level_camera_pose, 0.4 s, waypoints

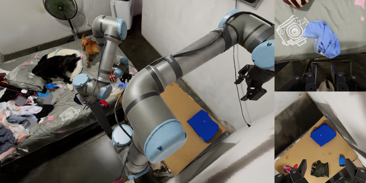R 470 508 344, 0 100 1, -11 1 -99, 87. L -114 1154 901, -1 100 0, 89 1 46, 36. Camera 939, 0 83 56, 100 -1 0
R618627336500600501489501401087 L472788475499600500589501546036

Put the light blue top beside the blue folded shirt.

R618627336500600501489501401088 L481814479499600501587500550036
